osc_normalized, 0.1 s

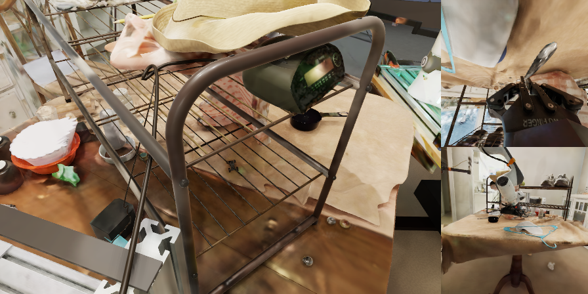R 633 69 77, 61 38 -69, -54 84 -1, 8. Camera 661 892 496, 4 -76 -64, -100 -6 0

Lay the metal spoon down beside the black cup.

[-0.092, -0.003, 0.000, -0.003, 0.005, 0.048, 0.99]
